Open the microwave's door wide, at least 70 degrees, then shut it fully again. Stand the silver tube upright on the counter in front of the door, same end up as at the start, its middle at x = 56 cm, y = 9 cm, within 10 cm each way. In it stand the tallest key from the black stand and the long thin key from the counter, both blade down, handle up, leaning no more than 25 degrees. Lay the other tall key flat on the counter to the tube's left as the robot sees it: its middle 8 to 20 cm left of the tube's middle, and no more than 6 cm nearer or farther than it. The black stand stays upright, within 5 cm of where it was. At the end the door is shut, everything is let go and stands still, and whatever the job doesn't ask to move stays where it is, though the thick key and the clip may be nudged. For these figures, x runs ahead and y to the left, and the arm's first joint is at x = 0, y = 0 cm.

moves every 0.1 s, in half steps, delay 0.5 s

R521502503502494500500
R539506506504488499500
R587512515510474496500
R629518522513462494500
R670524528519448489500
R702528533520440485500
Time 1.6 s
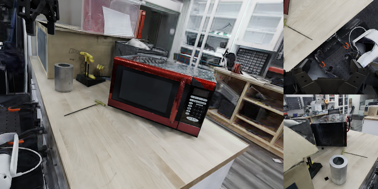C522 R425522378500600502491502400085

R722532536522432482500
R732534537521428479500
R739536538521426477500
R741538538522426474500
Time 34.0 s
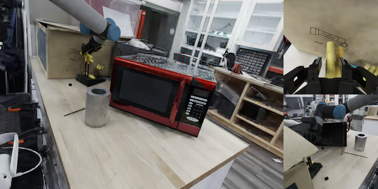C522 R413559529445571545564500577036

R500500502500500500481
R500500502500500500481
R500480500500500500481
R500458500
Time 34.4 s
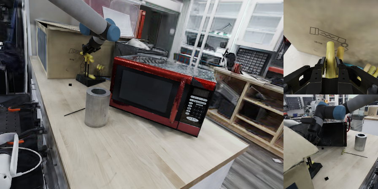C522 R412560529445571545564501577020

R500422500
R500388500
R499376492
R498376486502502498490
R508386448499516496490
R521396414497530494490
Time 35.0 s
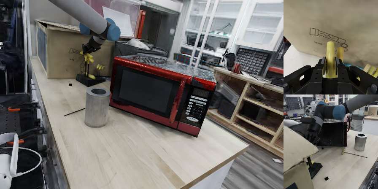C522 R412559529445571545564501577019

R544406368493550491490
R565416332493566491490
R582424309490578489490
R591430294493584491490
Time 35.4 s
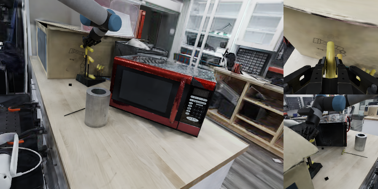C522 R412545528445571545564501576019

R596436287493588491490
R600438284495588493490
R600440282497586492490
R599442280499586492490
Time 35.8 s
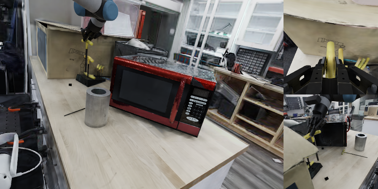C522 R418535513458574553579501561019

R599446278501584492490
R599450276503584491490
R599458276505584491490
R599462274505584491490
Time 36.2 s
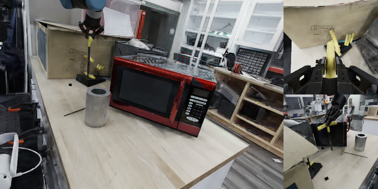C522 R430527488481577561596500529019

R597470276509586491490
R595476277509586491490
R586484296511580492490
R578490314511574492490
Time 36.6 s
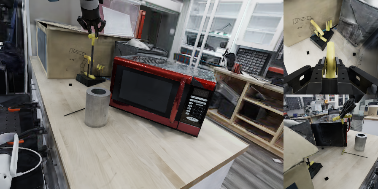C522 R441522465503577563600497499019

R560494353511558492490
R547496385509546495490
R529498425505530495490
R517498453504518497490
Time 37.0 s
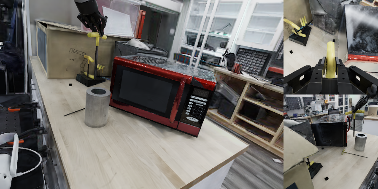C522 R453518439528575560593494465019

R508498472502510498490
R502498486
R499498492
R499498494
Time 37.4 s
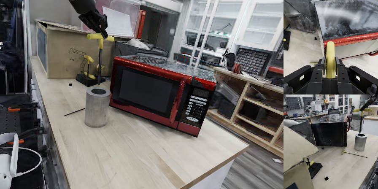C522 R461517420544572554581494441019

R497500496
hold
hold
hold
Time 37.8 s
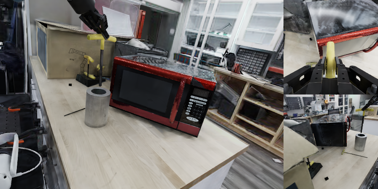C522 R463517416548571552577494437019

hold
hold
hold
R498516502
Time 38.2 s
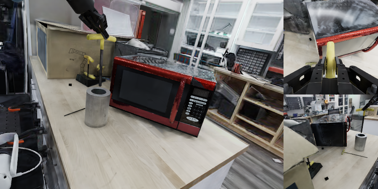C522 R463517416549571552577493436019

R497532505498500498490
R493562507495498495490
R489586510493498493490
R487608510493498491490
R487624510490498489490
R489634510490500487490
R489642508490500487490
R491646507488500488490
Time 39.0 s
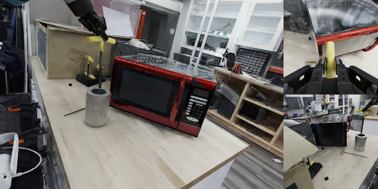C522 R462521416550570551577492437019

R491648505488500488490
R491632505488498488490
R490618504490498489490
R492592503493498491490
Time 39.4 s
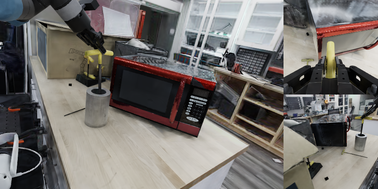C522 R461534417552570549577487437019

R494570503495500495490
R496546503
R496528503
R498516500
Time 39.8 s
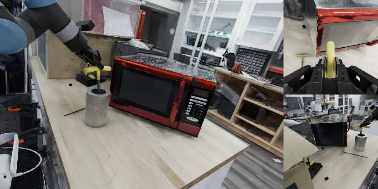C522 R460552418556569545576479438019

R498508500
R498506500
R498504500
hold
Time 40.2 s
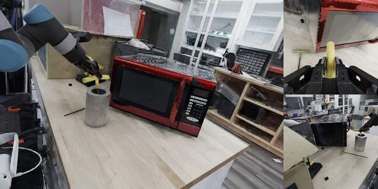C522 R460560418558569544575476438019

hold
hold
hold
hold
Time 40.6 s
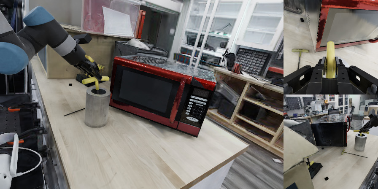C522 R460561418558569544575476438019

R500500500500500500527
R500498500500500500527
R489484492500500500527
R477470481500500500527
R461454474500500500527
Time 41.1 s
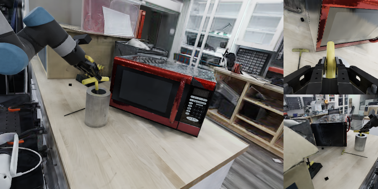C522 R460561418558569544575476438019

R450442467498500502512
R443452497490500512500
R439466526483502523500
R445508577464506540496
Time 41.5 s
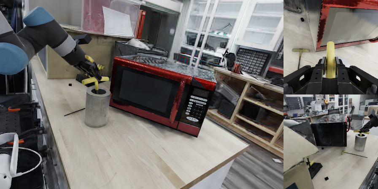C522 R459560418558569544575476438034

R454542619450510554500
R474588644437512562493
R488622656427512566490
R504650653424510560494
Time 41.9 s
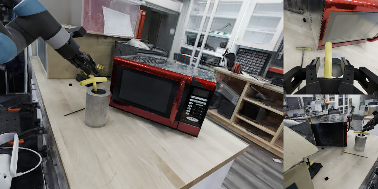C522 R453555416556571542576477439046

R515668647426508556500
R521662632432504545500
R522652618441502536500
R518622592453500523500
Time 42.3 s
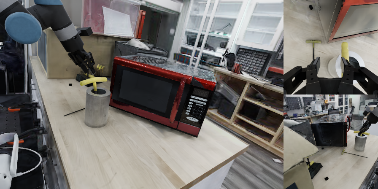C522 R449562430538589524578482440042

R515596573462498516500
R509564547475498510500
R507538529485498506500
R504520516492500503500
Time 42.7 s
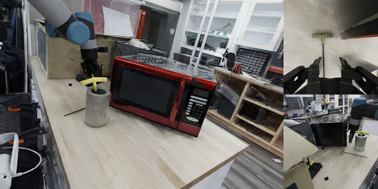C522 R451581447517598494580483443038

R503510508
R503504504
hold
hold
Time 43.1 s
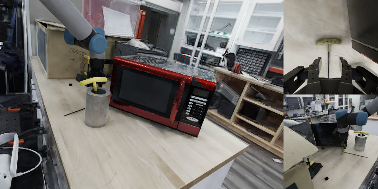C522 R452591454511598481582480446038

hold
hold
hold
hold
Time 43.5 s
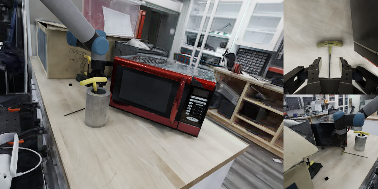C522 R452593456510597479582480447038

R501518496
R503536493500502500500
R506566487500504500492
R507590481500506500492
R507592479500506500488
R507584479500504500488
R505562483500502500484
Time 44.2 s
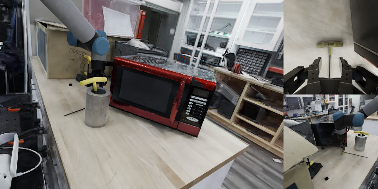C522 R453594456510597479582480447038

R502542488500502500489
R500526490500500500491
R501516492500500500493
R499512494500500500488
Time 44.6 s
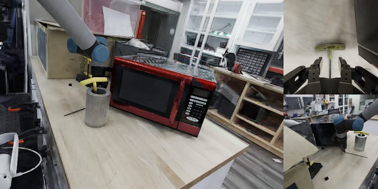C522 R453602454510597478581480445032

R499508494500500500491
R499508496500500500481
R499506496498500500481
R499504496498500500484
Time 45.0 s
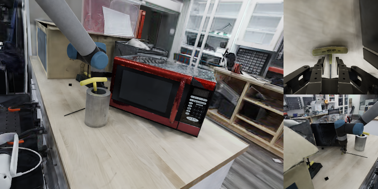C522 R454608453510597479581479444021

R500502498500500500489
R500502498500500500492
R500502498500500500492
R500502498500500500492
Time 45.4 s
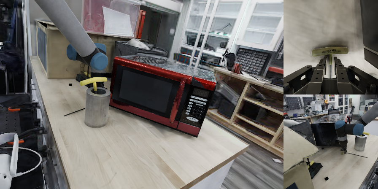C522 R454608453510597479581479444013

R500484498
R498464498
R484424488497490509492
R469386481498482512492
R454348465498466527492
R442322450500452538492
R441304434508440551492
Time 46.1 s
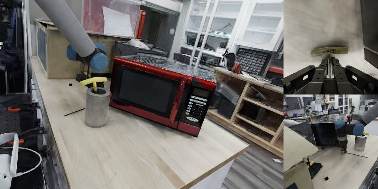C522 R454608453510597478581479444008

R446292423516430562492
R461290417527426571492
R477290415538422575492
R497298415552424577492
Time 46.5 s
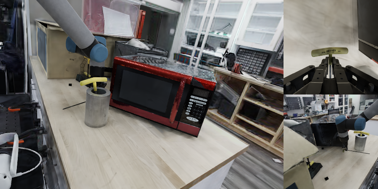C522 R451598450506597478585483450008

R511304417563428577492
R528316419574434575492
R538326421582440574492
R549340426592448571492
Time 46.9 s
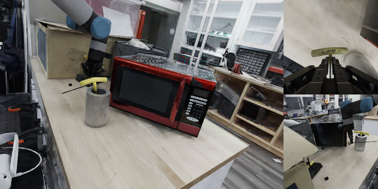C522 R444572440484597482597512479008

R557350426598456568492
R562366430605466563492
R566378431609476560492
R569394435614488553492
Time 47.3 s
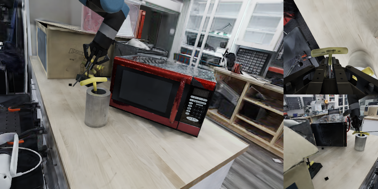C522 R445553431459591495590542511008

R571406436617498549492
R569422439618512540492
R565434439618524532492
R558450444610534519492
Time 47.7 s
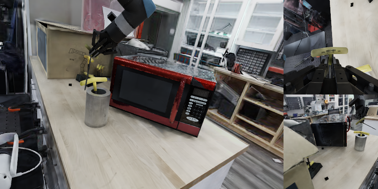C522 R452536422432572516569555547008

R551464450601542511492
R540476459579540502492
R530486469560536497492
R519490479538526496492
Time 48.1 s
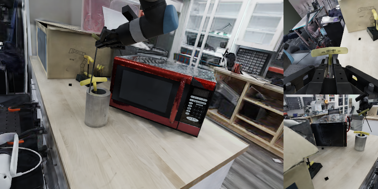C522 R459525414419541541557540572008

R512494488524516496492
R505496493512510498492
R502496498506506499492
hold
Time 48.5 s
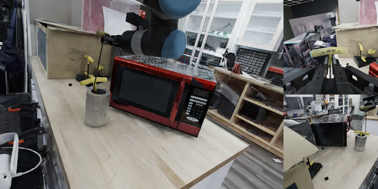C522 R465520408425513564566512574008

R500496500
R500494500
R500494500
R498496500
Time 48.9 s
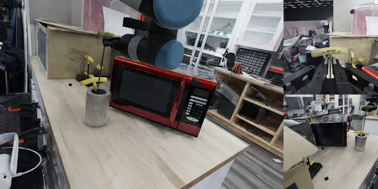C522 R467520406431505572572502569008

hold
hold
hold
hold
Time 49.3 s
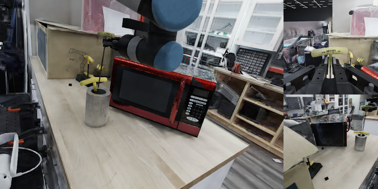C522 R467520406432505573573502568008

hold
hold
R502518500
R504534497500498502492
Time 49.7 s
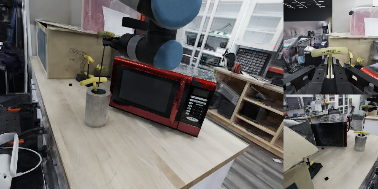C522 R467519406432505573573502568008

R503562495503498506492
R505588491503498508492
R505610491505500509492
R507626491508500511492
R507636491508500513492
R505644493510500515492
R505648493510500515492
R503650493511500517492
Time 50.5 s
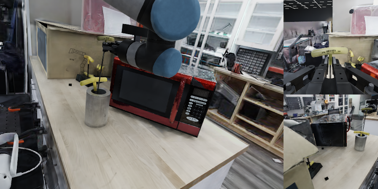C522 R467525406431504572572502569008

R503636493510500515492
R503620495508500513492
R501594496505500509492
R501572496505500507492
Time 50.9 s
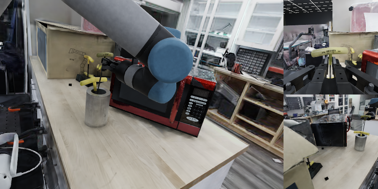C522 R468540405431498572572503569008

R502548498
R502530498
R502518498
R502512498
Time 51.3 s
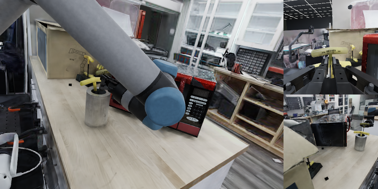C522 R468556404431491572572505569008

R502508500
R502506500
hold
hold
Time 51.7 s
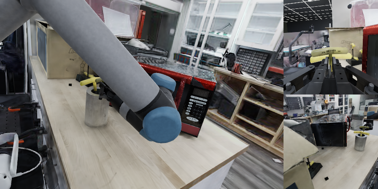C522 R468563404431489572572506569008

hold
hold
hold
R500498500500500498527
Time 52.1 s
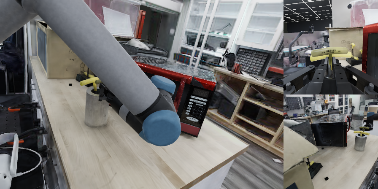C522 R468564404431488572572506569008

R500498500500500498527
R514500486500500500527
R526502472500500500527
R545500452498500500525
R561502436498498500509
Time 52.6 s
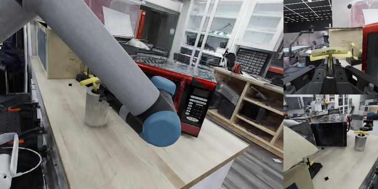C522 R469564404431488572572505569008

R560480444489492496500
R556456455480484491500
R534420495460476480500
R513390528443468470500
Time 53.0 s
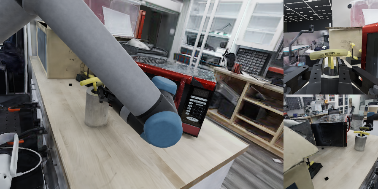C522 R471564402431489572572505569035

R480380570423474457500
R457378602409482447500
R431396628401500438500
R413416645400516432500
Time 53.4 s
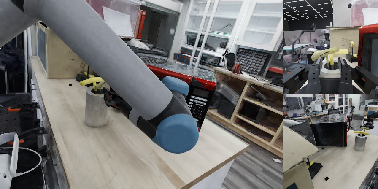C522 R478561396428494570569507572035

R399446659408534429500
R388468667416548426500
R381494672430560426505
R377512675442568426505
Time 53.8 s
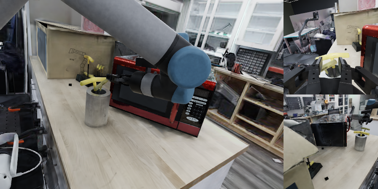C522 R475548404423529557563519575035

R374530677458572428506
R370544680471574430506
R370556680486574433505
R370564682498572438500
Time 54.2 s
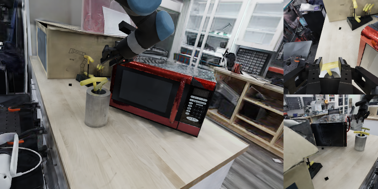C522 R466542421441566547576525560035

R372570682511568444500
R374574681522564448500
R378580681535558454500
R380584681544554461500
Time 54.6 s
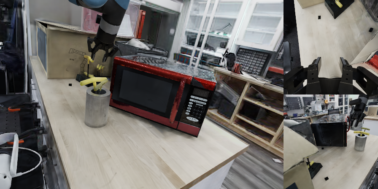C522 R452546441477588541594509532040

R383584684558550469500
R385584686567546477500
R389582685581542489500
R395578686591538498500
